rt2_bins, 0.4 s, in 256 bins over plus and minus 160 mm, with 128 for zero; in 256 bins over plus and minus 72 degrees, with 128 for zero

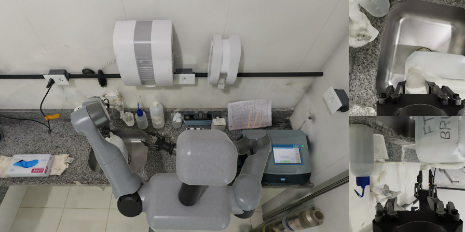R 395 240 183, 42 91 0, -91 42 -1, 64. L 434 471 138, 0 0 -100, -98 -21 0, 40. Camera -193 27 1265, 56 3 -83, 2 -100 -2

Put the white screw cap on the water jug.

0 128 128 128 128 128 128 69 129 128 124 128 127 85 255
